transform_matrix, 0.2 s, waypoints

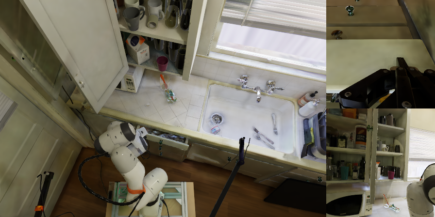R 452 98 -115, 35 -9 -93, 29 96 1, 0. Camera -132 -81 1507, 46 0 -89, -1 -100 0
matrix: -0.890 0.289 0.353 0.452 0.273 0.957 -0.095 0.098 -0.365 0.012 -0.931 -0.115; gripper: 0.000

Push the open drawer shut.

matrix: -0.880 0.274 0.388 0.492 0.248 0.962 -0.114 0.085 -0.405 -0.004 -0.914 -0.119
